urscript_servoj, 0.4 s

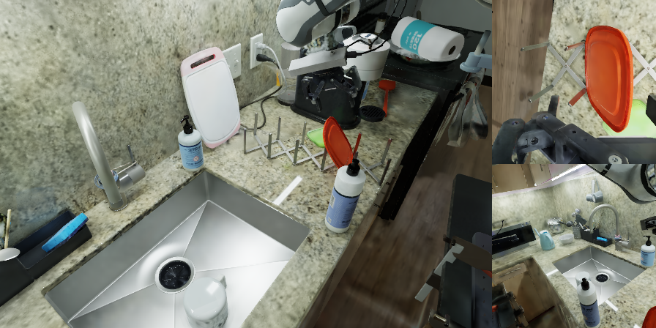R joints -8 51 -30 -82 9 108 47, 518 -369 354, -40 -2 -91, 91 7 -40, 87. Camera 369 401 795, 37 -66 -65, -87 -49 0
servoj([-0.1444, 0.8874, -0.5256, -1.4239, 0.1630, 1.8902, 0.8274])
rq_move(2)

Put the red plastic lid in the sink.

servoj([-0.1546, 0.9258, -0.5229, -1.3688, 0.1503, 1.8896, 0.8102])
rq_move(0)
